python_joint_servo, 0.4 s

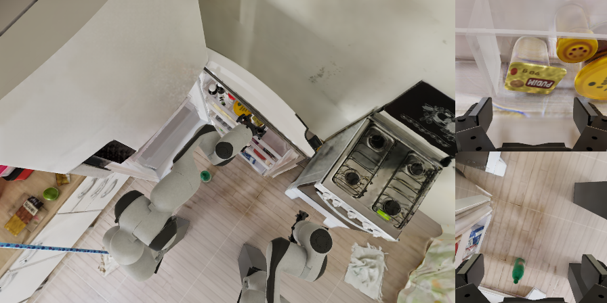R joints 1 -41 1 -153 1 114 46, 337 -293 315, 3 1 -100, -100 0 -3, 85. L joints -23 24 3 -109 16 178 117, 725 12 282, 68 -23 -70, 32 95 0, 70. Camera 339 8 1475, 17 7 -98, 36 -93 0
right.servo_j([0.019, -0.717, 0.009, -2.666, 0.019, 1.981, 0.800])
right.gripper.move(0.085)
left.servo_j([-0.402, 0.413, 0.049, -1.896, 0.275, 3.099, 2.049])
left.gripper.move(0.070)

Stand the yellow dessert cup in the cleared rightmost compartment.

left.servo_j([-0.259, 0.530, -0.100, -1.819, 0.272, 3.173, 2.161])
